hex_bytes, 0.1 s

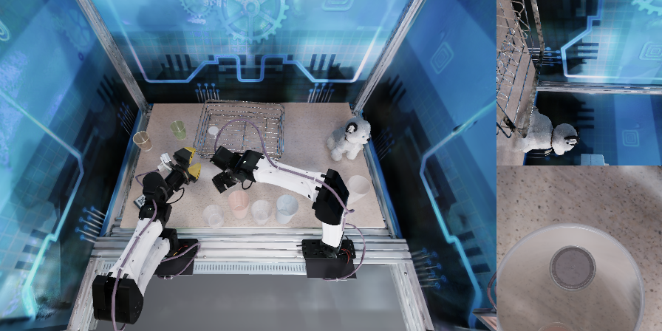R -70 798 407, -25 90 35, 80 -1 60, 92. L -194 718 443, 55 3 83, 0 -100 3, 93. Camera 957, 0 87 50, 100 0 0

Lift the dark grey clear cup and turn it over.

7E680B84C7EA7E97FE002800800800800800800000
